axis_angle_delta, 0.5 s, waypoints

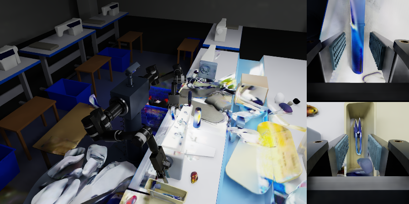R 632 -570 175, 34 4 -94, 10 -100 -1, 30. L 351 204 28, 0 0 -100, 86 51 1, 35. Base. Camera 944 -1358 1285, -37 74 -56, 89 45 0

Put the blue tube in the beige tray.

right position: 0.0 0.0 0.0; gripper: 3.1
left position: 0.2 0.0 -1.3; gripper: 3.7
base: 0.0 0.0 0.0
